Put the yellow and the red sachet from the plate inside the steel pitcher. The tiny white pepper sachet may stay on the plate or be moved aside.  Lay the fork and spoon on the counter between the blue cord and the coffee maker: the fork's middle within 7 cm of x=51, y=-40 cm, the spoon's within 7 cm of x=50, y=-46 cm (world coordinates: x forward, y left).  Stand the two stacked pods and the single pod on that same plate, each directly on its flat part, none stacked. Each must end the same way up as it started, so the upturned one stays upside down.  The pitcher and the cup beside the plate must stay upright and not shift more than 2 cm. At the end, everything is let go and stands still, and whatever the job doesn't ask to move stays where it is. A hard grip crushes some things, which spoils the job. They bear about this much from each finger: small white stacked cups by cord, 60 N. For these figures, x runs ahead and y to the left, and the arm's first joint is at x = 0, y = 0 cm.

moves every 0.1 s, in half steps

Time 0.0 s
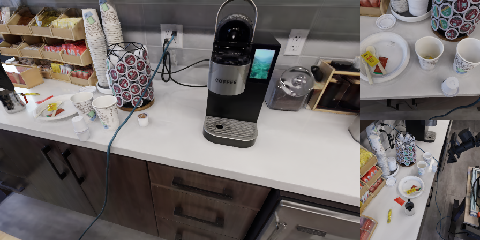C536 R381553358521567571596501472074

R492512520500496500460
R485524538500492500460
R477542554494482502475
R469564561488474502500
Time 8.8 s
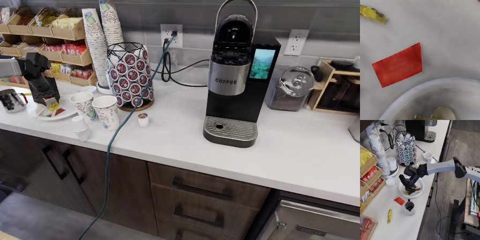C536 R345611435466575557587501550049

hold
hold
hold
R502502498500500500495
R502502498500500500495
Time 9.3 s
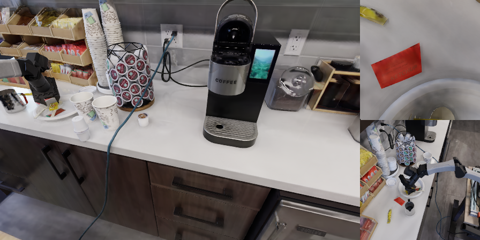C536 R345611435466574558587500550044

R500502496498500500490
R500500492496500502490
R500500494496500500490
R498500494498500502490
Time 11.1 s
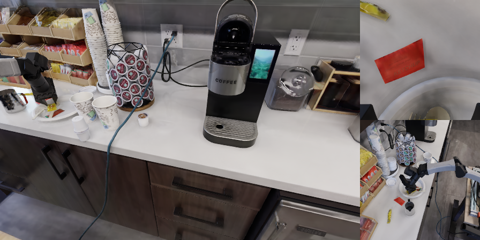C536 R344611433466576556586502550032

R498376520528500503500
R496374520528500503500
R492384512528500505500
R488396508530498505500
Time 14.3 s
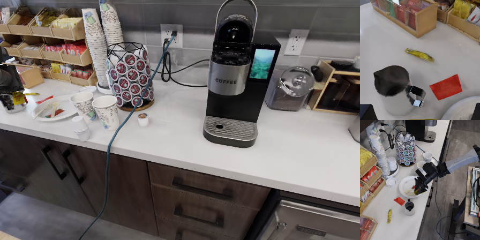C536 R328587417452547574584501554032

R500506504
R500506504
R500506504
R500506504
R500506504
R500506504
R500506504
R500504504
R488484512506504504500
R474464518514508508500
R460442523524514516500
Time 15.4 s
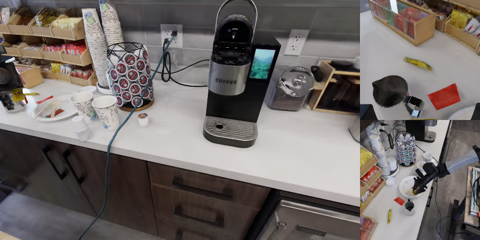C536 R326583420452540578585498553032

R452436521528518521500
R454446515528522523500
R458466507524524524500
R458480513522524522500
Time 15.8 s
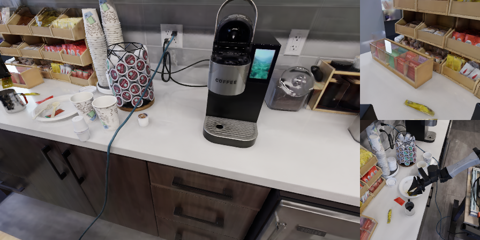C536 R315568427455512588589496546032

R458490521520524520500
R455514531512524516500
R455526541506522512500
R461520543502516508500
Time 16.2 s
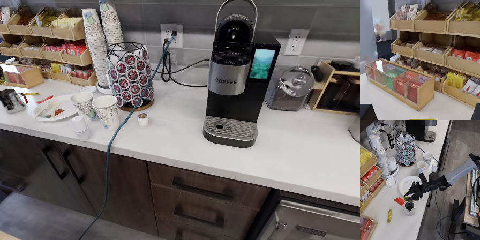C536 R305568432462500592592498538032

R471504537502512506500
R486502526502508504500
R494514516500506504500
R500536504
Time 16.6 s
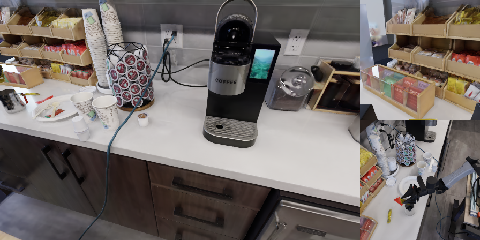C536 R302568437465496594594499535032

R502550498
R502564492
R504580486492502500500
R504588484488502498500
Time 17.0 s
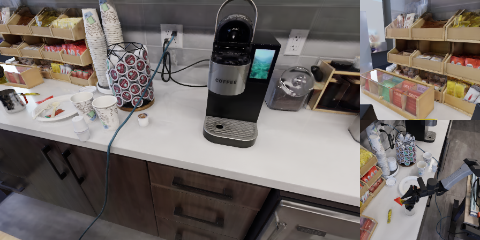C536 R302570437466491594594499534032

R504596482484502496500
R504588482486500498500
R504578482490500498500
R504572482490500498500
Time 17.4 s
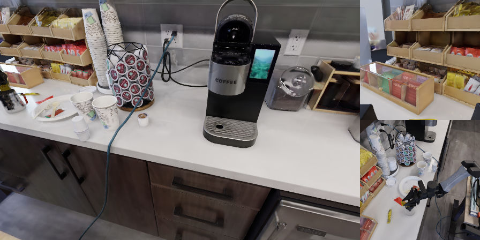C536 R302577436466492594594499534032

R504568484488500498500
R504564484488500498500
R504560484488500498500
R504562484488500498500
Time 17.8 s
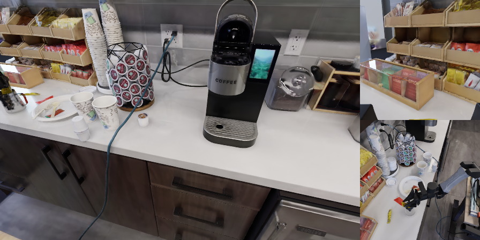C536 R302580436466493594594499534032

R504564484488500498500
R504564484488500498500
R504558484488500498500
R504550484490500498500
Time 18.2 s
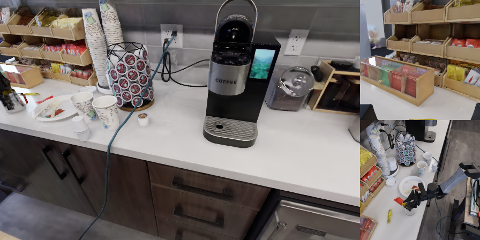C536 R302583435466494594594499534032

R504544484490500498500
R504544486490500498500
R502544486488500498500
R504544486488500498500
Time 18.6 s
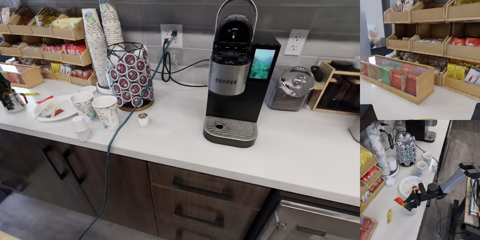C536 R303584435466494594594499534032

R502536488490500498500
R502524492494500500500
R500512496
R500506498
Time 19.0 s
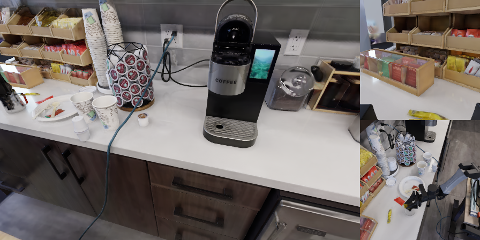C536 R303588433466498594594500534032

hold
hold
hold
R500500500500500500517
R500498500500500500517
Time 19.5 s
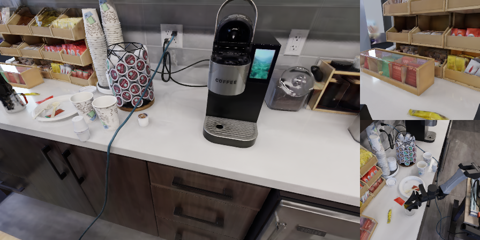C536 R303588433466498594594500534044

R500498500500500500511
hold
hold
hold
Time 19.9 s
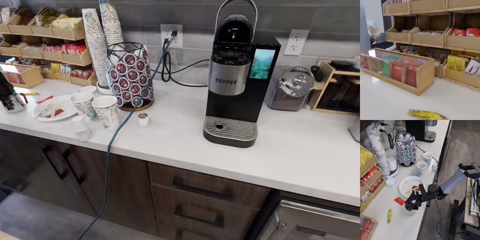C536 R303588433466498594594500534047

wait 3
R500478500504500500500
R500458500508500502500
R500428498512500504500
R500400498518500504500
R506390496516500504500
R510386494514500504500
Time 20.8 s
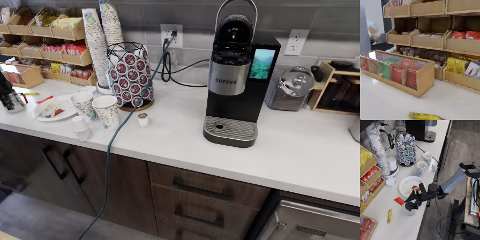C536 R303585433466497594594500534047

R520398490508500502500
R532416489502500500500
R552442485492502496500
R568456481484500494500
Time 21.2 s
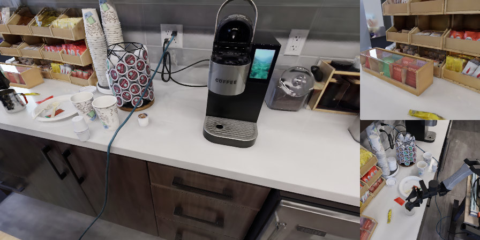C536 R306582430466506594594500534047

R580460481478500492500
R580456483478498490500
R572452483480496490500
R564450487482494490500
